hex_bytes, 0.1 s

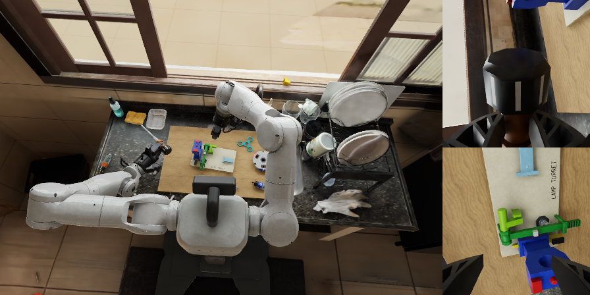R -17 1018 620, -22 97 -13, -29 -19 -94, 58. L -272 1049 566, 48 25 84, -13 97 -22, 23. Camera 1209, 1 88 47, 100 -1 0

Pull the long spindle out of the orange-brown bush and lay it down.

7C18347F87DB7C88165988147F281582C7E17D5FFF
